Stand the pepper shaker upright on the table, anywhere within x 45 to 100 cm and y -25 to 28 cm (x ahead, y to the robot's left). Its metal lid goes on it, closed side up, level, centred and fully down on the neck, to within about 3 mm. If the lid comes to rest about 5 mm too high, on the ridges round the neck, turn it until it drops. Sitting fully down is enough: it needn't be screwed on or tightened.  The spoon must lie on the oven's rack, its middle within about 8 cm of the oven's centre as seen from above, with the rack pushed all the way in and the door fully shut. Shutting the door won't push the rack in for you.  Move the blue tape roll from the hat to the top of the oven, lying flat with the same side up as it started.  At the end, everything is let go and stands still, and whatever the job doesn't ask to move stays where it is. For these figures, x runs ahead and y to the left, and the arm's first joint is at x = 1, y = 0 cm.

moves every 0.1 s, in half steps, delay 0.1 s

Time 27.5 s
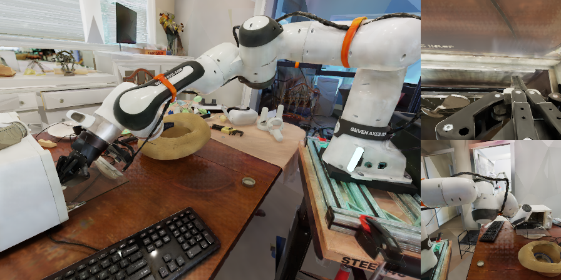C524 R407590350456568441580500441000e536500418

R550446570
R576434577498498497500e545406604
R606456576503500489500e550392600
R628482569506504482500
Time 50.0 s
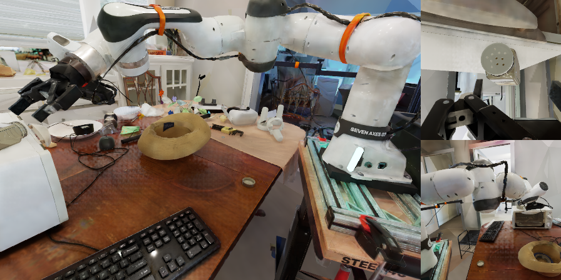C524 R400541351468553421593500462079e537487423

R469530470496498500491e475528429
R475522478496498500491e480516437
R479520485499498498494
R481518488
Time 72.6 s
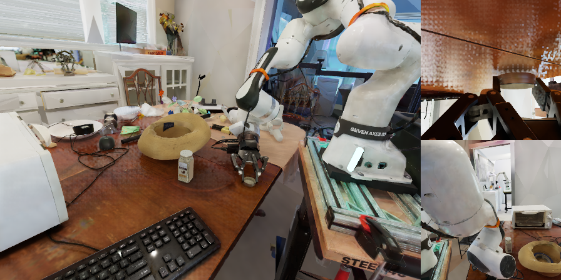C524 R541600394497557418600500497044e597459464

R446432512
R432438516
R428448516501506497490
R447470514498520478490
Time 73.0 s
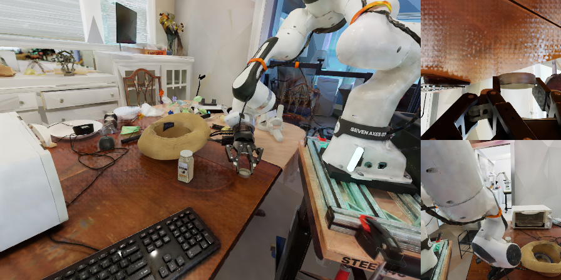C524 R534591395498558418600501499042e597453462

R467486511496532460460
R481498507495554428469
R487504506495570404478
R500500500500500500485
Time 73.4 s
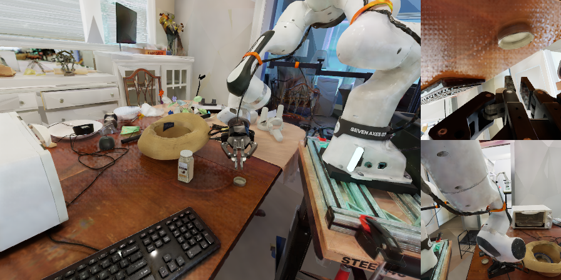C524 R530587396498557418596478482011e594450460

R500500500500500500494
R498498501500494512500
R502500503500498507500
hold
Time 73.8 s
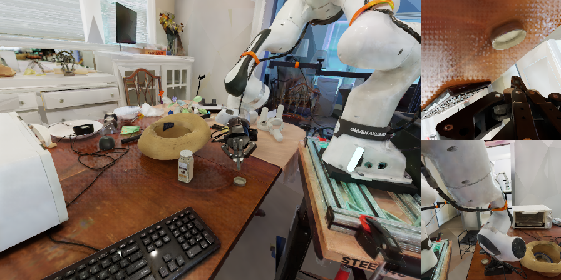C524 R530587395499557418593470478000e591448458

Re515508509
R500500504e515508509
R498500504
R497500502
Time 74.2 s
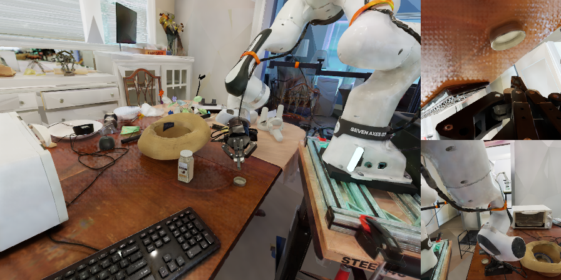C524 R531587395499557418593471479000e591448458

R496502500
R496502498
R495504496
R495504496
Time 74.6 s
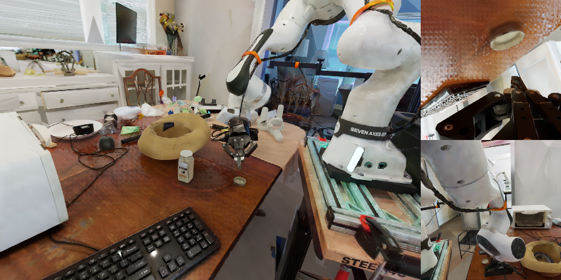C524 R531587396498557418593472478000e593448458

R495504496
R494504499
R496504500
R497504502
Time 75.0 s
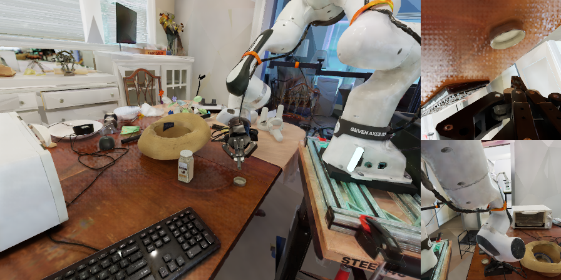C524 R531587395498557418594472478000e593448459

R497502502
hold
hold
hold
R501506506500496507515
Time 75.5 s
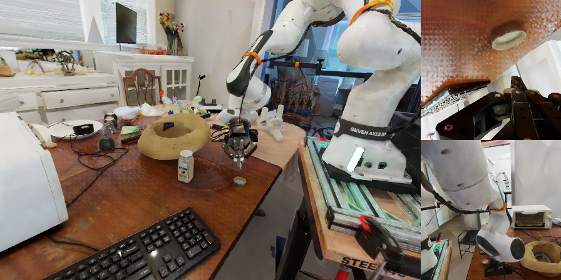C524 R530587395497557418594472478000e593449459

R504512510500490514515
R505518511499486522529
R506522513498484527521
R505520511499488522517
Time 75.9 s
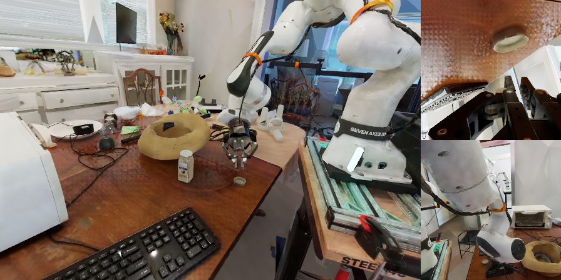C524 R531588396498558418596478482018e594450460

R506520510498488520529
R508522509498488520520
R508520509500488519518
R509522511501486521526
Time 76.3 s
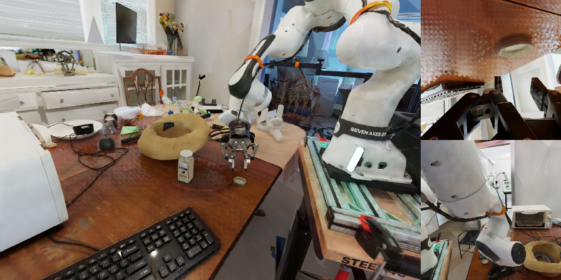C524 R531590397497557418599488488044e596453462

R509524511499486522517
R509522511500488519515
R507518507498492513508
R508512505500494507500
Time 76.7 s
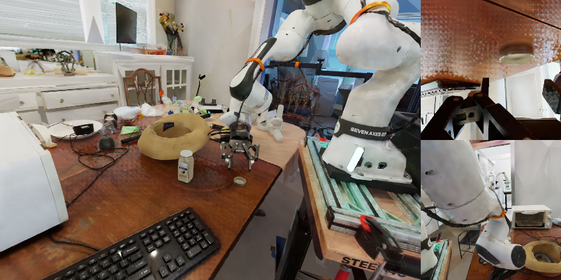C524 R532592399496557418600497493066e597455463

R507510503
R507508503
R507508503
R507508503
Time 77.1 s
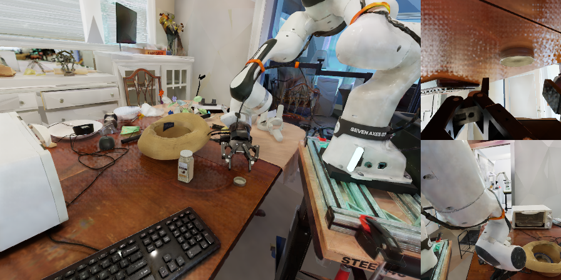C524 R532593399496557418600499495066e598456464

R504506502
R503504501
hold
hold
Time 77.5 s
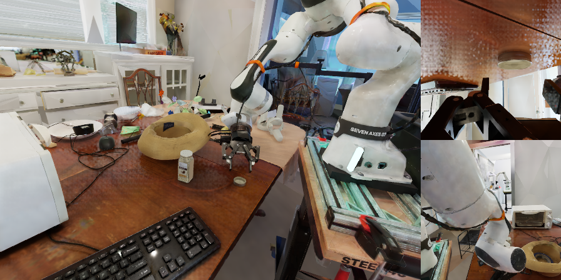C524 R533594399496557418600500495066e598456464

hold
hold
hold
hold
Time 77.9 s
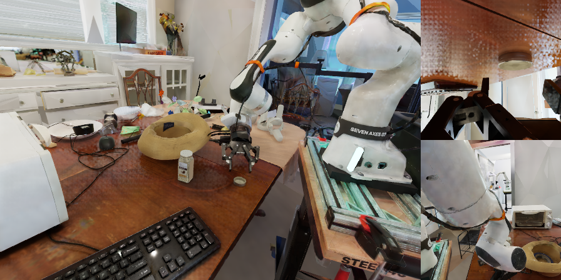C524 R532594399497557418600500496066e597457464

hold
R501506494
R500516488
R499524484
R497528483
R495528484
R494520490
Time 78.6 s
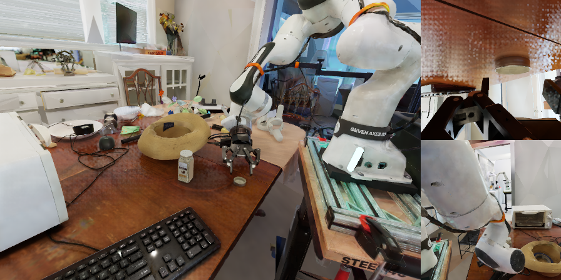C524 R533596397498557418600499496066e596458464

R493520493
R494520494
R495522491
R495522491
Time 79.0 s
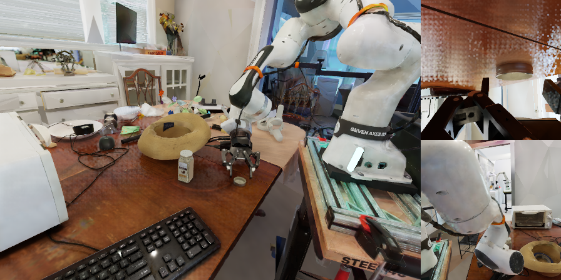C524 R533598396497556417600499496066e595461465

R496516493
R495512496
R494508499
R496508500
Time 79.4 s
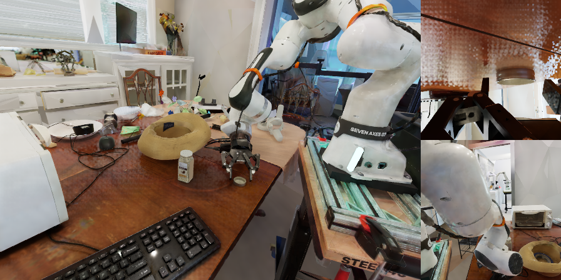C524 R533600395497556417600499496066e594462465

R496506500
R497506499
hold
hold
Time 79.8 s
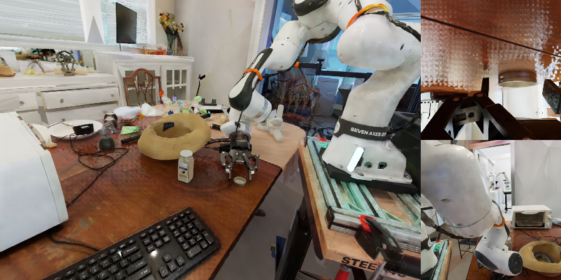C524 R533601395497557418600500496066e594463465

hold
R500500500500500500460
R501500502500500500460
R501500502500500500460
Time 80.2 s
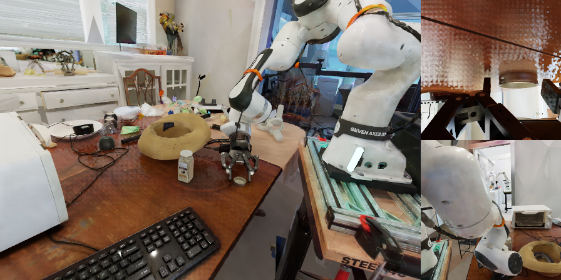C524 R532601395497557418600500496062e594463465

R501500502500500500460
R500498500500500500460
R500498500500500500460
R500498500500500500460
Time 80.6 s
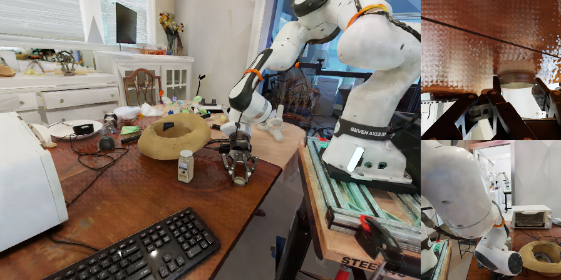C524 R533601395497557418600500496043e594463465

R495474503
R489448505
R483424506
R484404508
R499418506497514476490
